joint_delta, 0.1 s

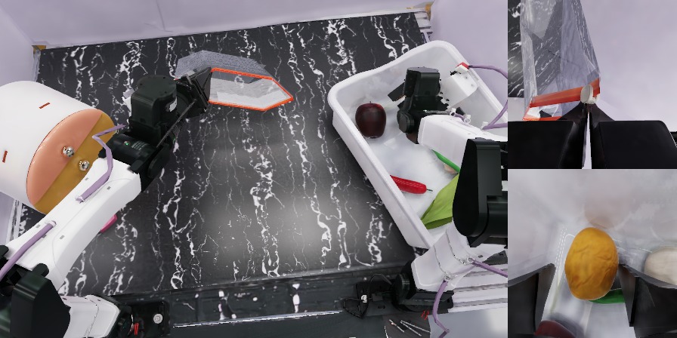R joints -7 107 58 4 33 42, 437 -433 41, 52 -62 -58, -83 -53 -18, 84. L joints -28 92 66 1 -12 -118, 445 81 240, 89 -22 -39, 45 28 85, 1. Camera 17 10 825, 35 -2 -94, -9 -100 -1

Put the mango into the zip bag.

R491516482532490497501 L500500500500500500499
